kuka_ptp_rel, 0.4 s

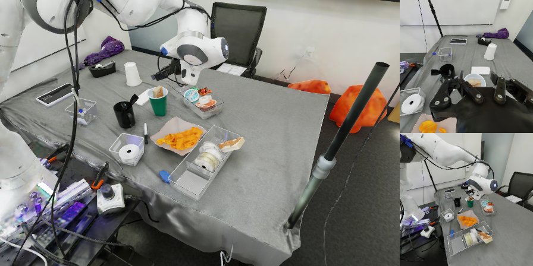R joints -32 37 3 -92 48 90 43, 588 -100 228, 0 87 -49, 100 -2 -2, 70. Camera -128 -672 717, 65 34 -68, 46 -89 0

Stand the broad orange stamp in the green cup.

PTP_REL {A1 -0.14, A2 0.12, A3 0.15, A4 0.08, A5 -0.08, A6 0.04, A7 0.03}
GRIP(69.8)
